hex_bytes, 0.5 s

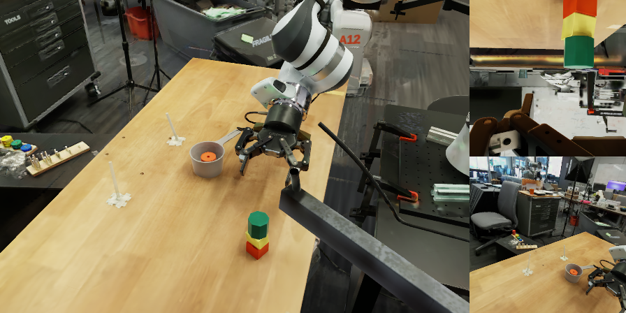R 54 505 558, -32 35 -88, 94 2 -34, 88. Camera 639, 0 62 78, 100 0 0

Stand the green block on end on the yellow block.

8067F88068038027F6000
